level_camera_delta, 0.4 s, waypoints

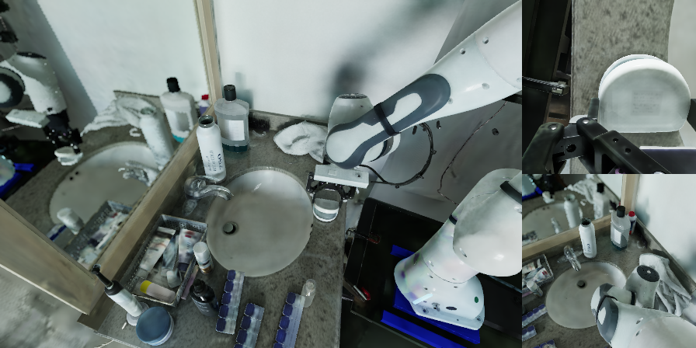R 209 664 487, -5 97 -24, -97 1 24, 79. Camera 700, 0 73 68, 100 0 0

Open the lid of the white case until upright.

R490492499463498509486
